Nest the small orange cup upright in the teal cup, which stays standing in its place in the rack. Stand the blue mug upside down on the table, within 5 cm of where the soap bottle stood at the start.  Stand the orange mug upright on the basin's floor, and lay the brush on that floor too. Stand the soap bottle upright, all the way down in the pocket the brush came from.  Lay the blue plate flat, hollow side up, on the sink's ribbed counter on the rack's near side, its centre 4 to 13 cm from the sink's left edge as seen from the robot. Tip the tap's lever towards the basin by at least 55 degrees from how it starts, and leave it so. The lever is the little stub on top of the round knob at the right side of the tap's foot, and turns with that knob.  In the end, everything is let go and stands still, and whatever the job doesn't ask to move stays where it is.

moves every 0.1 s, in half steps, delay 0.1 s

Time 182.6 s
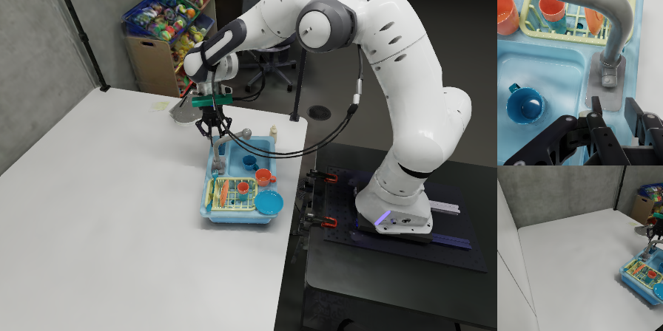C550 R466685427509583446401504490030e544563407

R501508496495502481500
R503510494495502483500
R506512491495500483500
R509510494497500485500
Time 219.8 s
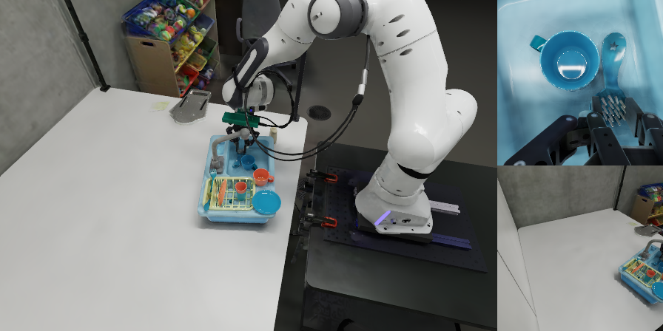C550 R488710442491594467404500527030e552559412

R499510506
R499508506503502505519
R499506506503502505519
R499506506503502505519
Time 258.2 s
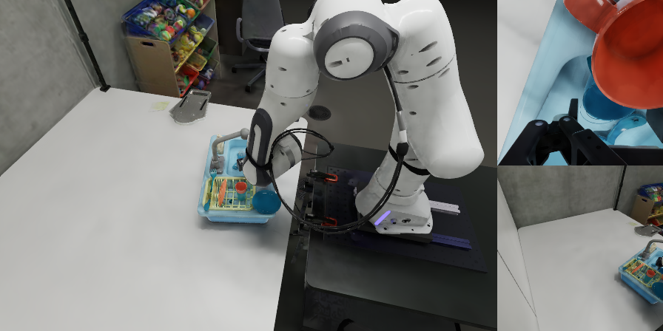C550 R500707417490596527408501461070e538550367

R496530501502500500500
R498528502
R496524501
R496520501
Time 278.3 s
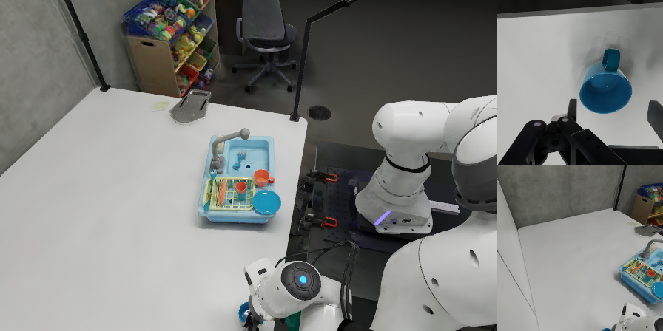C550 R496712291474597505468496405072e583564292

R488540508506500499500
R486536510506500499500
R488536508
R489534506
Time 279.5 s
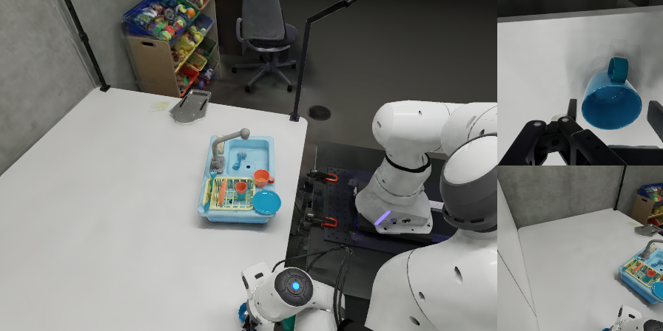C550 R496718292476597507467499406072e581570290

R493516503
R493514505
R493510505
R493504503
R496500501
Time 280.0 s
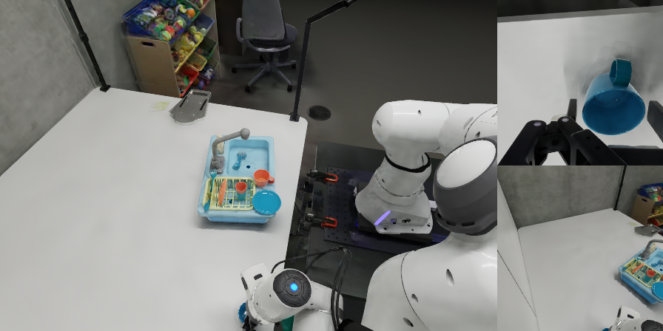C550 R495720293476597507468499405072e579571289

hold
hold
hold
hold
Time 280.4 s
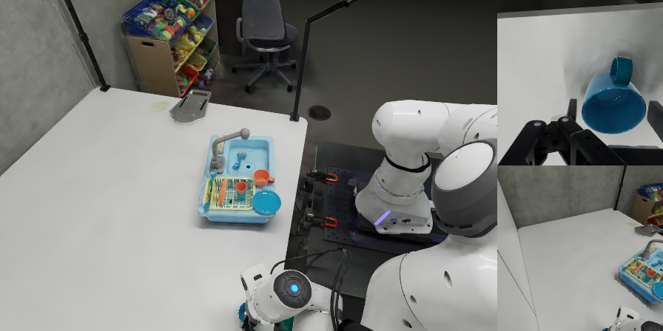C550 R494720292475597508468499405072e579572289

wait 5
R502498500500500498460
R502498500500500498460
R502498500500500498460
R502498500500500498460
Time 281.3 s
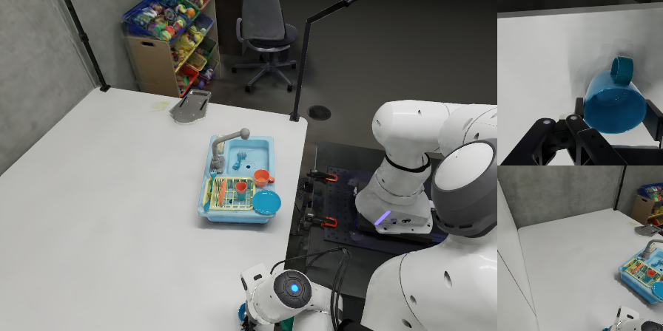C550 R494720292475597508468499405057e579572289

R504498501500500498460
R504498501500500498460
R504498501500500498460
hold
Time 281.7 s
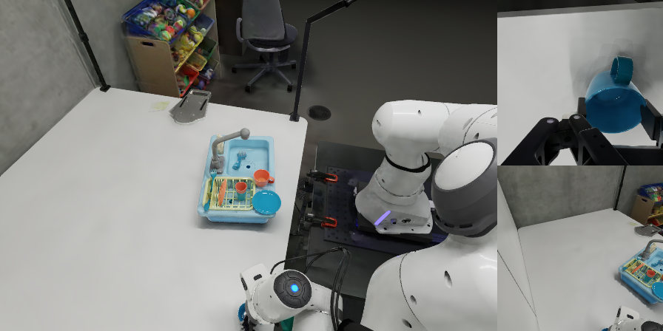C550 R494720292475597508468499405056e579572289

hold
hold
hold
R507490505502502498490
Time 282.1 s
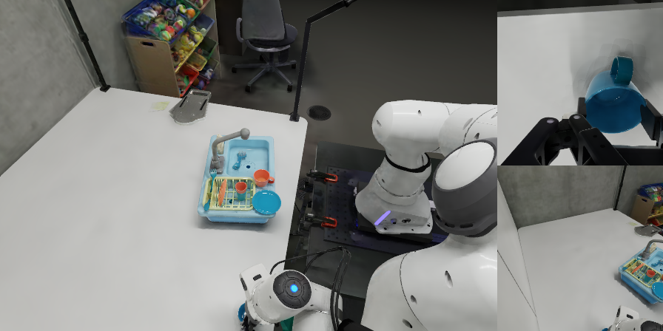C550 R494720292476597508469500405056e580572289

R513482508503502496490
R509464506
R506450501
R499444494498502502490
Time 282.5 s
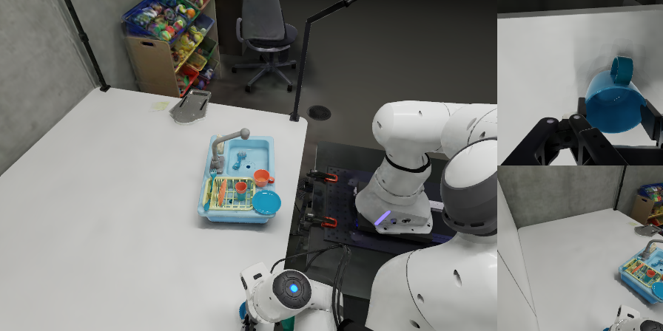C550 R495717294477597510468502405056e582570289

R497442491
R499458492
R501474494e500474514
R501488496e492484511
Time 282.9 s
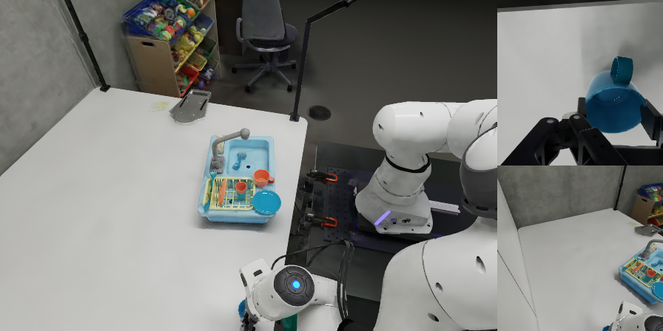C550 R495711293476597509468501405056e585566291

R498494498
R496496497
R495498495
R495498495
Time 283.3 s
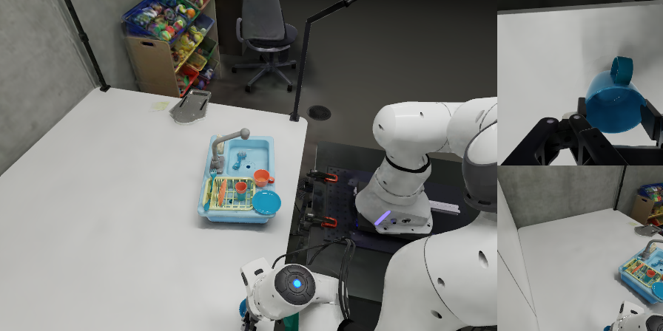C550 R495710293477597509468501405056e585564291

R495498495
R495498495
R495500495
R496500497
hold
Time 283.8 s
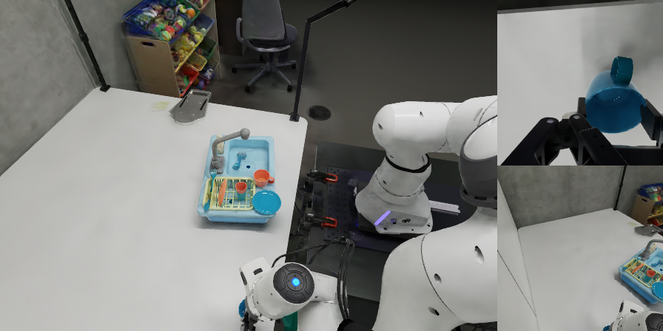C550 R495710293477597508467500406056e584563292

hold
hold
hold
hold
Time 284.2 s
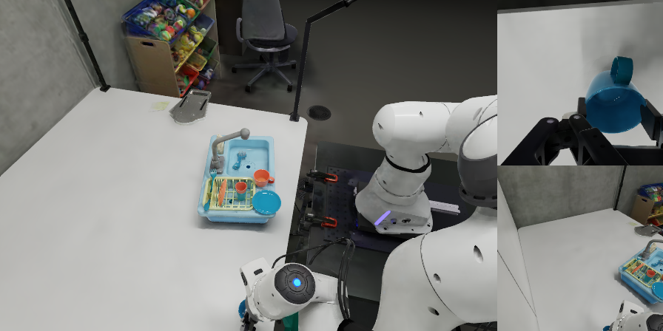C550 R495710292476597508467500405056e584563292

hold
R500498502496502499490
R500494502490504498490
R500490502483510493490
R500486500476512488490
R498480500471516483490
R500480498464520475490
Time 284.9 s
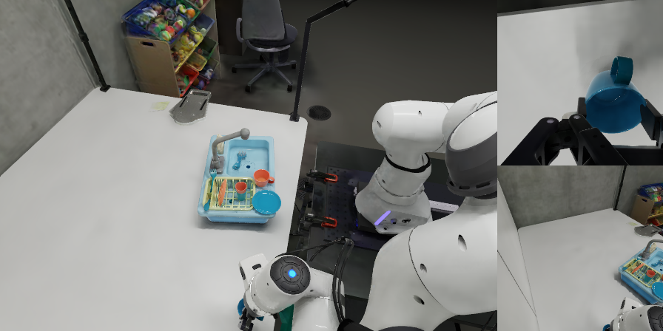C550 R494709294479598503462495408056e578560296

R505482497461522471490
R505484495457524470490
R506486491454524472490
R506490489454524474490
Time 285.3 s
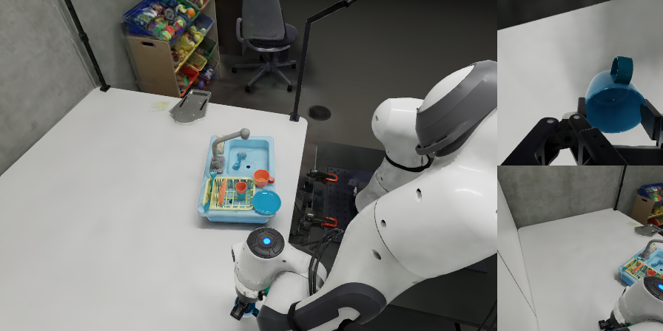C550 R493707296489599490450486414056e571555302

R506494489453524477490
R506498487453524479490
R504500487453524479490e442490553
R504502489455524478490e440496550
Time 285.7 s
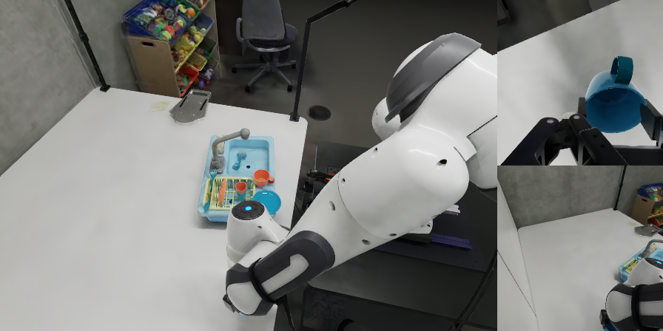C550 R492707297498595468436474427056e561552311

R500502488455524478490
R498502487456526476490
R496504487456524474490
R498510487456524474490
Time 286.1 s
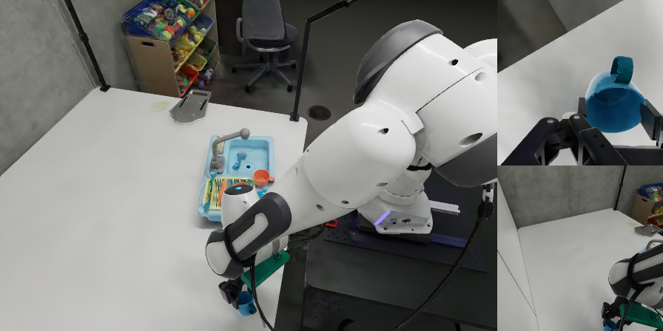C550 R492706297503588452426470440056e554552317

R496518489459522470490
R497528491461522469490
R497538491464522465490
R498544489464520461490
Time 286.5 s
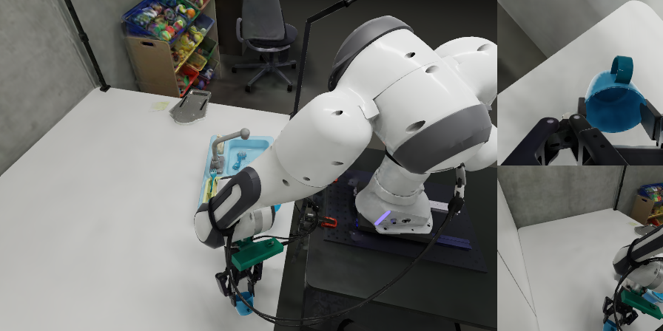C550 R492705297508575434417469454056e546554324

R498548489467518458490e421584531
R500550490467516456490e423590533
R501548492471512458490
R501546492473510459490
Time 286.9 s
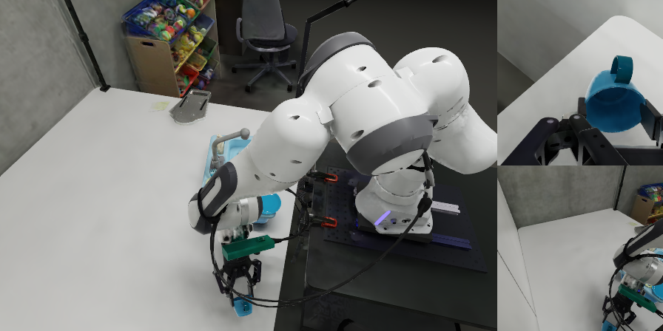C550 R491708296514559420408478468056e535563330

R503548492480506466490
R504550491483504471490
R510552492490500478490
R514548492495498483490
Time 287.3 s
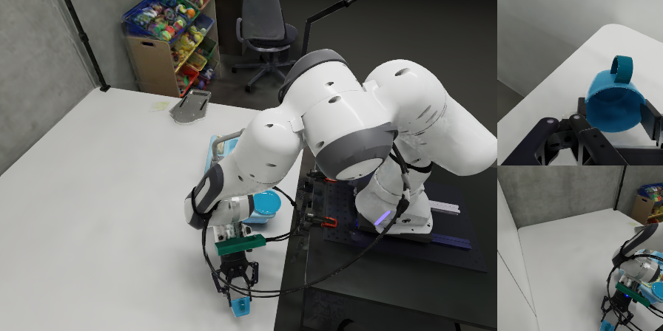C550 R489712296516550415405486473056e529571334

R515546495499498486490
R517540495498498487490
R519538497498498487490
R520538502498500489490
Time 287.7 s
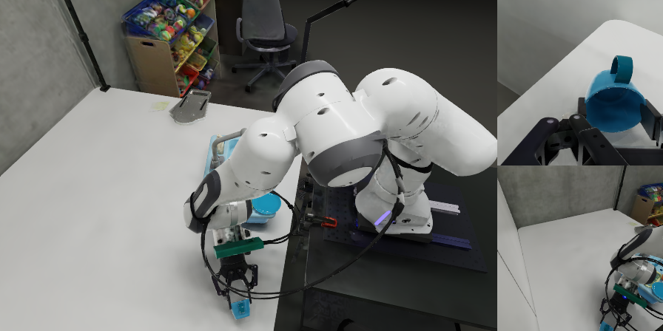C550 R490716296518549415405488473056e528575334

R520534502498500489490
R518528501498500489490
R514522500497500491490
R513520498497500491490
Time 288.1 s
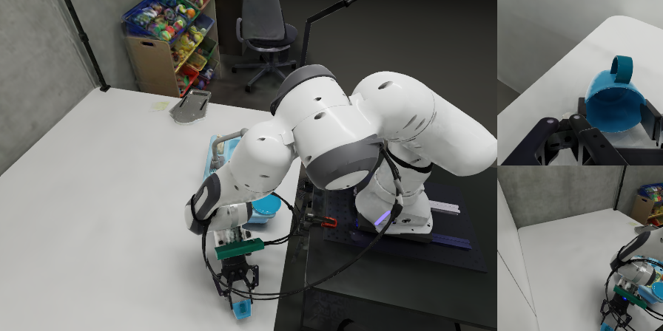C550 R491718296518549415404489473056e527577334

R513518498497500491490
R514518499497500491490
R512518500497500491490
R508514501499500494490
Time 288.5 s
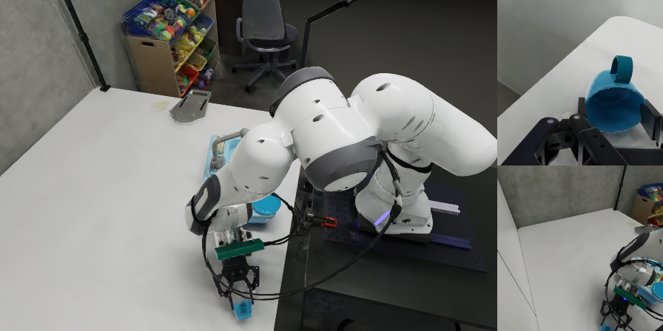C550 R492719296519548415404490473056e527578334

R502508500
hold
R496496501
R495496503
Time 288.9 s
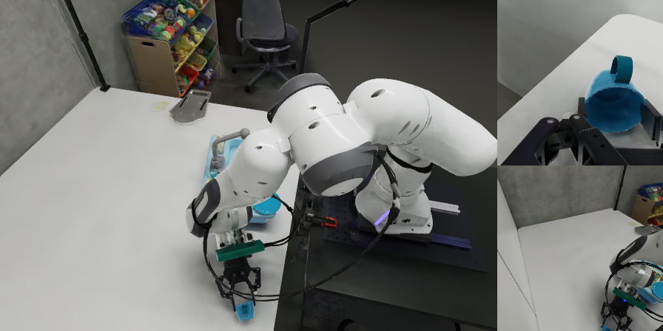C550 R492721296521547414404492473056e526580334

R500496502
hold
R502498498
R504498499
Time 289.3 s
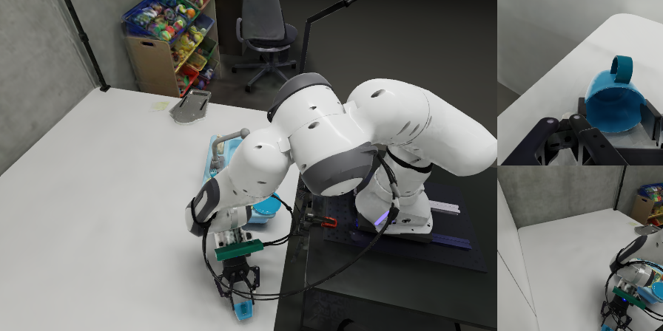C550 R492721296520547414404492473056e526580334

R504498499
R502498498
hold
hold
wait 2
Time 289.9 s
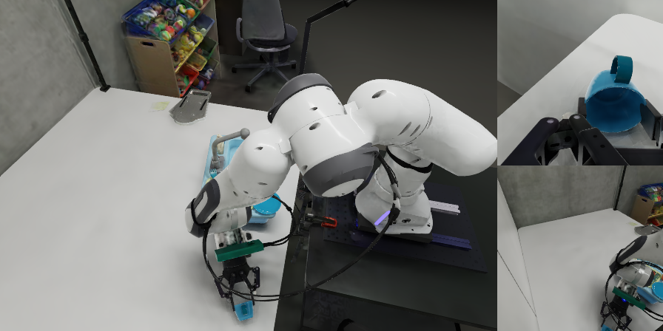C550 R492721296521548415404492473056e526580333

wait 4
R500496500500500500514
R500496500500500500510
R500496500500500500510
R500498500500500500506
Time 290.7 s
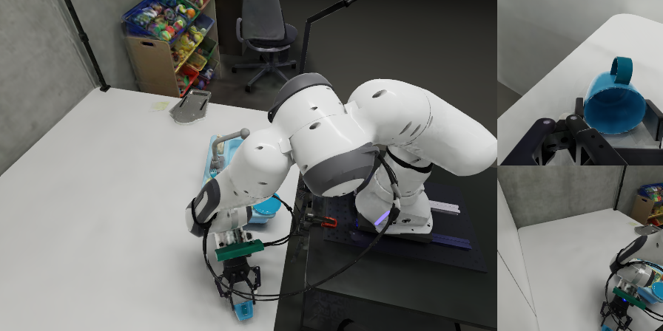C550 R492720296520548414404492473066e526580333

hold
hold
hold
hold
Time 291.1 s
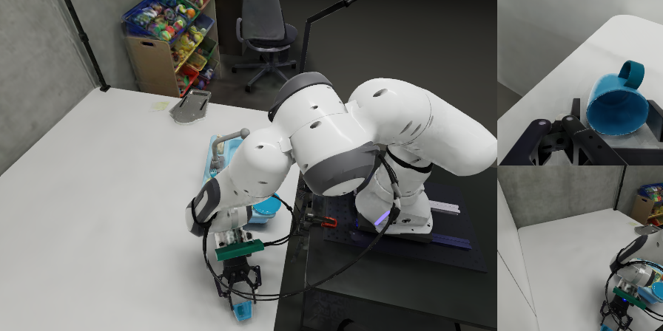C550 R492720296520548414404492473066e527579333

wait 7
R500502500506500501500
R500502500512502502500
R500504500518502501500
R500502500522504502500
R498500498524504502500
R498498500526506503500
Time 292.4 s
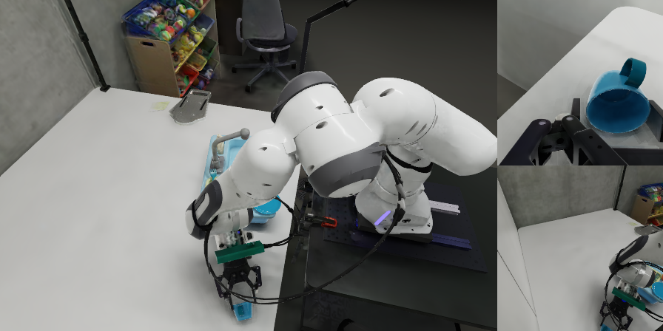C550 R492721296520554418404495473066e529577330

R500498502528506503500
R500498502530506503500
R499498504532506504500
R500496502532506504500
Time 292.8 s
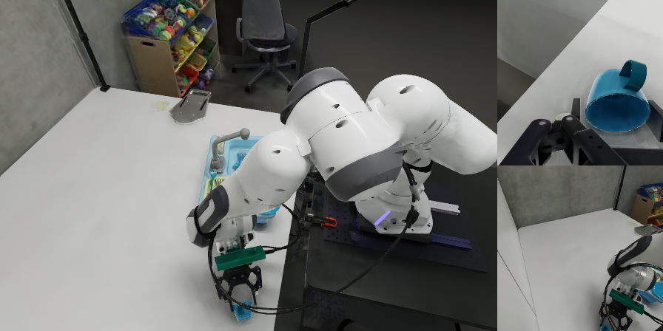C550 R492722296518565426403498474066e533573325

R500496502534506502500
R499496504536506502500
R499496504540506503500e542462469
R501496504540504503500e544464469
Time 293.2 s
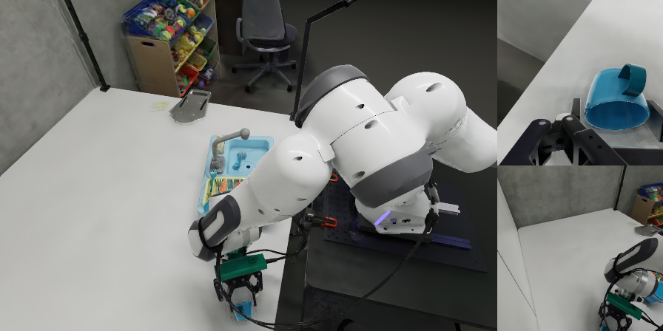C550 R492722296515577438403501477066e539568320

R503494505540502501500
R503492505540502501500
R501494504540500501500
R501494506540498503500
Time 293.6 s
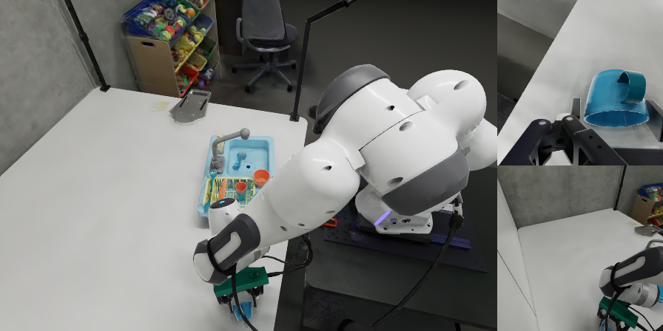C550 R492722296514588454402506480066e545565314

R501494506540498505500
R499496506539496507500
R499496506537496509500
R499496504537496509500
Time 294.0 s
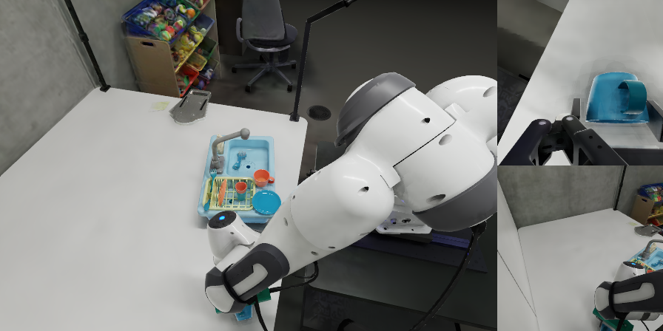C550 R492722296513595472402507481066e552565308

R497498506535494508500
R497500508535494508500e541510463
R493504507535494508500e539516462
R492508509535494508500
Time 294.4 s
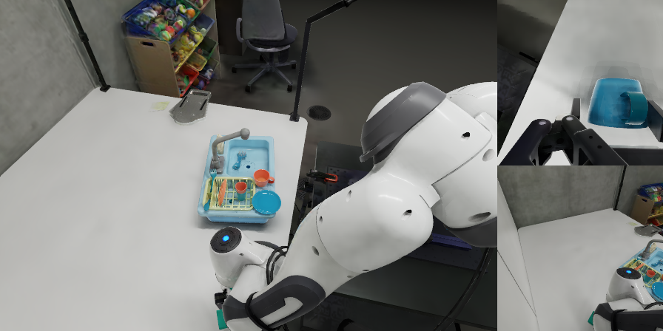C550 R493720296510599488402508481066e559565302

R490510508533494510500
R489512506531494510500
R487514506529494509500
R485514503529494509500
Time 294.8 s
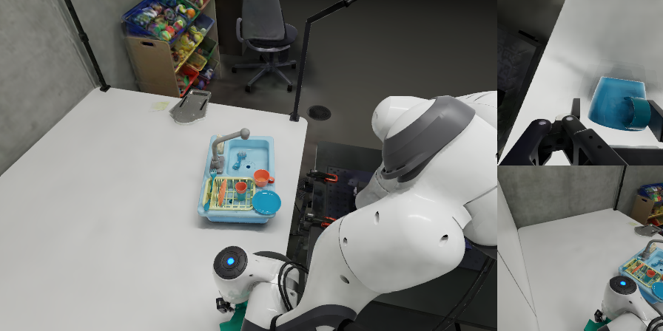C550 R494720297507600502402508482066e565567297

R484514501527494509500
R482514499525494507500
R482514497523494506500
R484512497524494504500
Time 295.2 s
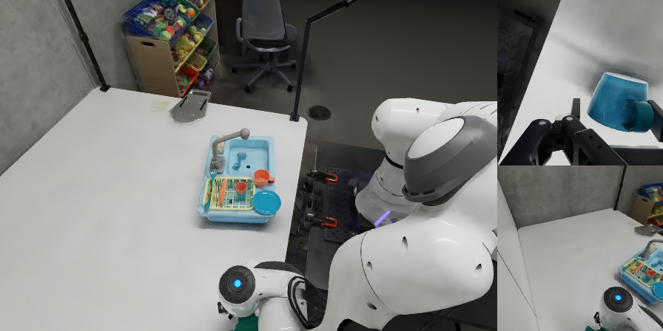C550 R494721297504599513402506482066e570570293

R486512498524494502500
R487512496522494502500
R487512494522494502500
R487512494522494502500
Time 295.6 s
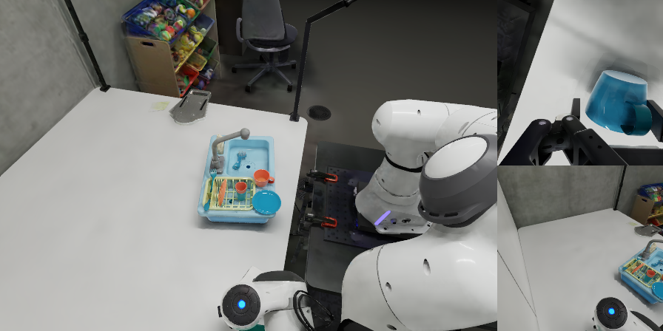C550 R493721298501597523402505482066e576574289

R489512494522494502500
R489512494520492502500
R489512494520492502500
R489510494520494502500
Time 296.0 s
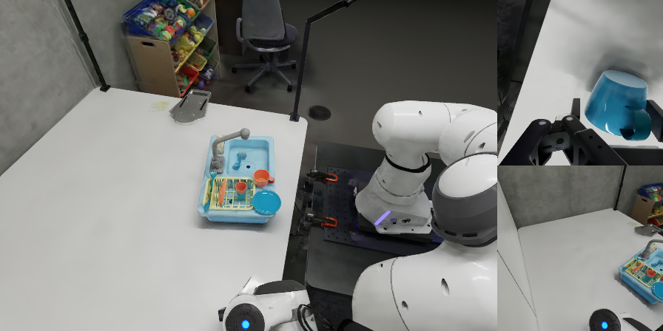C550 R493721298499595532402505482066e580578287

R489510494520494502500
R489510494520494500500
R489510494520494500500
R489510494522494500500
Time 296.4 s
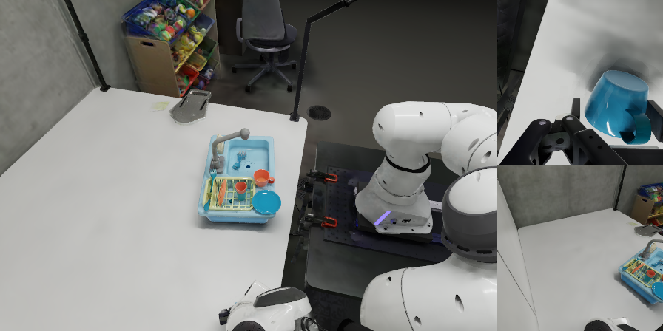C550 R493721298498592539402505482066e583582285

R489510494522494502500
R489510494522494502500
R491510494520494502500e508542489
R491510494520494502500e506542491
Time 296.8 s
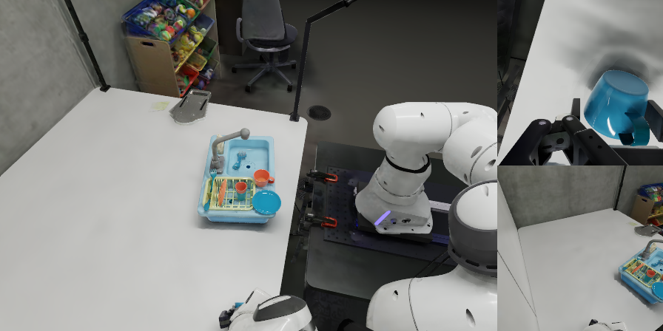C550 R493721298496589546402505482066e585586283

R491510494520494500500
R491508492520494500500
R489508492520494500500
R489508492520494502500
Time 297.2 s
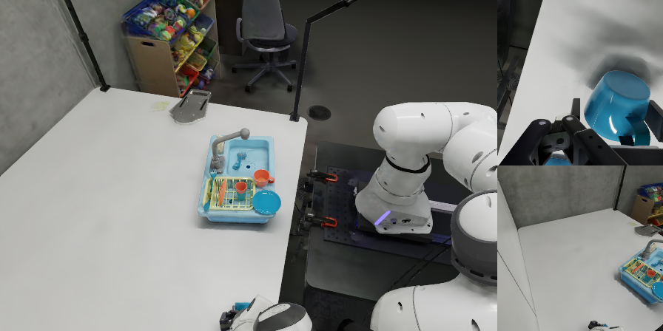C550 R493722299495585552402505482066e587589282

R491508494520492502500
R491508494522492502500
R493508495522494500500
R493508493522494500500
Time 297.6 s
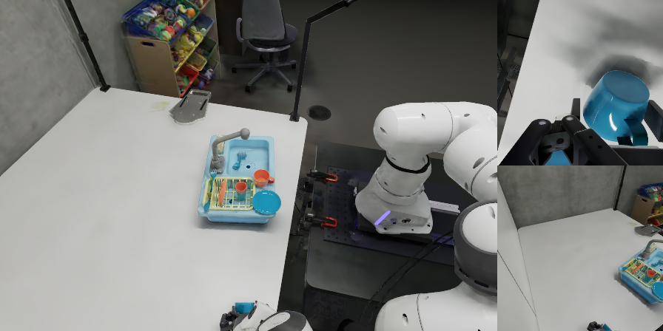C550 R493721299493581558402505482066e588593282

R491508492520494500500
R489508492520494502500
R491508494516494501500
R491508492512494500500
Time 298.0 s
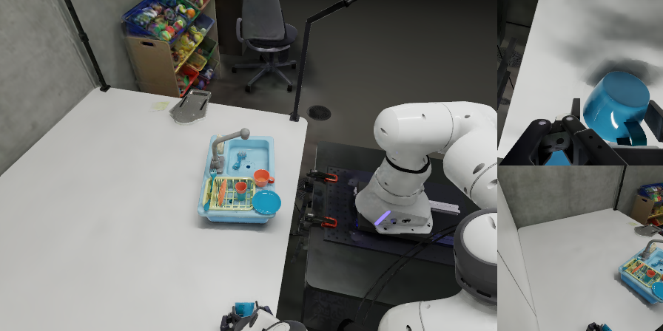C550 R493721299492576565402505482066e590597281

R493508495509494497500
R495508493509494497500
R495506493507496497500
R495508493505496497500
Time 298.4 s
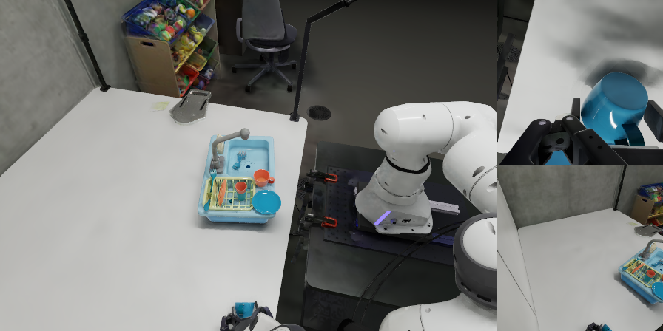C550 R492722298491574567402505480066e590599281

R497506495
R496504499
hold
hold
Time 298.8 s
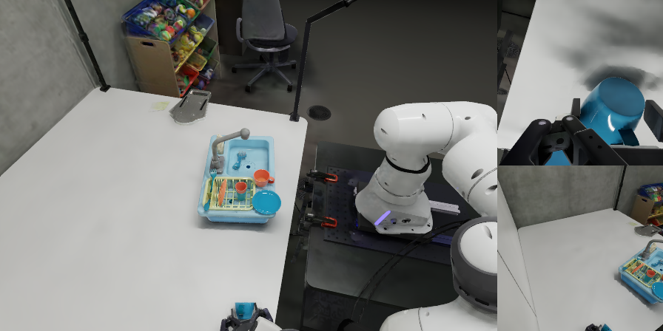C550 R492722298490573568402506479066e590601281

hold
hold
hold
R504500499
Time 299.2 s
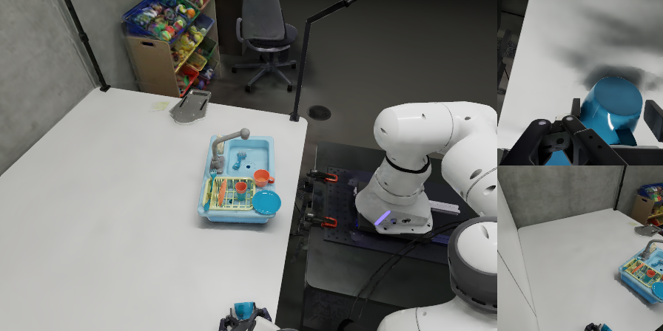C550 R491722298490573568402506480066e589601281

R504500499
R504500499
R504500499
R504500499502500498500
R504500499506500499500
R504500499508500501500
R502502498509500504500
R500504500508500503500
R498506502507500505500
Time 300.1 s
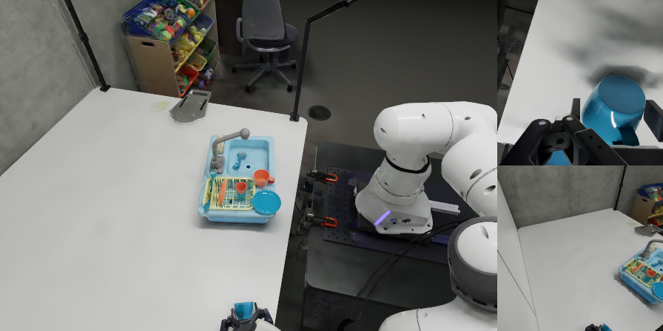C550 R492722298491571570403508479066e589601281

R495506503505500505500
R495506503505500507500
R495506503503500507500
R498504502
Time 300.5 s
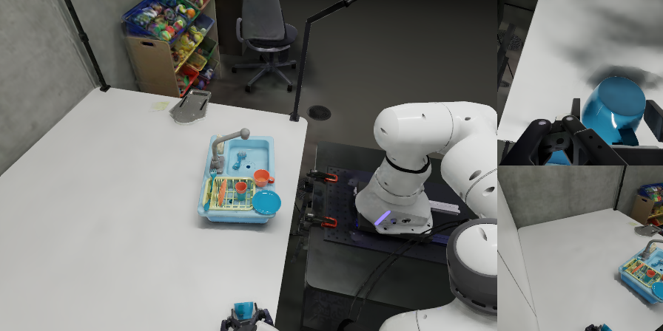C550 R492722298490570571402507480066e589602281

hold
hold
R496496497
R496496499
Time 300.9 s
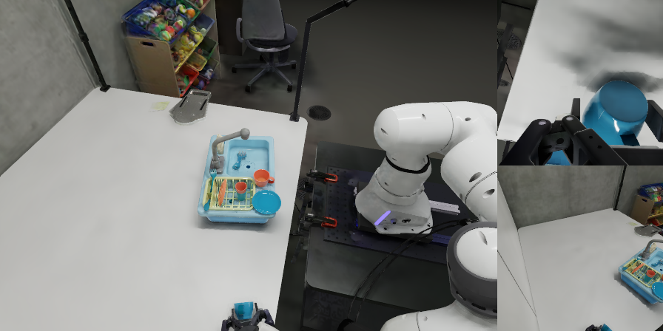C550 R492723298489569572402506479066e590603281

R496496499
hold
hold
hold
